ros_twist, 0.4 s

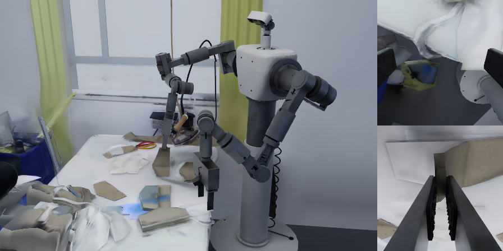R 490 -112 106, 17 -5 -98, 37 93 1, 8. L 479 422 87, -1 1 -100, -3 -100 -1, 94. Camera 978 1620 872, -32 -88 -34, -94 34 0

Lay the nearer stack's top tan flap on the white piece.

right_twist: {linear: {x: -0.014, y: -0.040, z: -0.033}, angular: {x: -0.04, y: 0.02, z: 0.00}}
right_gripper: {position: 0.000}
left_twist: {linear: {x: 0.000, y: 0.000, z: 0.000}, angular: {x: 0.00, y: 0.00, z: 0.00}}
left_gripper: {position: 0.094}
